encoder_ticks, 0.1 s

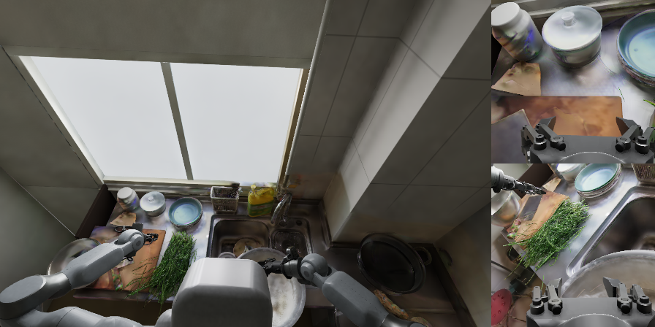R joints 53 -2 -107 128 92 -35 -16, 326 -116 447, 19 74 -65, 64 -59 -48, 61. L joints -27 -13 85 -104 -105 27 -38, 508 437 348, 55 17 -82, 5 -98 -17, 89. Camera -58 -62 1542, 68 0 -73, 3 -100 3
2652,2030,833,3502,3099,1654,1862,61,1745,1896,3014,870,859,2359,1615,89

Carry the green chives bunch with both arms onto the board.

2589,2226,808,3529,3288,1806,2017,60,1747,1913,3016,796,840,2348,1568,89
